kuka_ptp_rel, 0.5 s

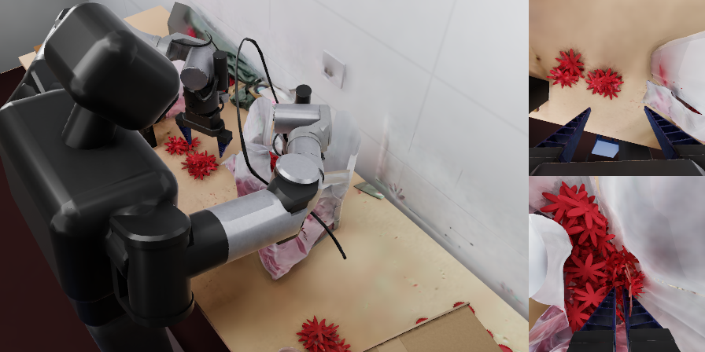R joints -84 -18 69 -50 -75 67 -114, 496 24 113, 17 22 -96, 96 -26 11, 13. L joints -60 70 -64 -98 82 75 22, 360 276 113, 0 0 -100, 40 -91 0, 102. Camera -114 -619 1141, 40 52 -75, 80 -61 0

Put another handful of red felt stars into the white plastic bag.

R: PTP_REL {A1 0.32, A2 1.96, A3 0.02, A4 3.88, A5 -0.11, A6 -1.19, A7 -2.06}
R: GRIP(0.0)
L: PTP_REL {A1 0.78, A2 0.80, A3 0.06, A4 0.65, A5 0.22, A6 -0.74, A7 1.50}
L: GRIP(103.4)
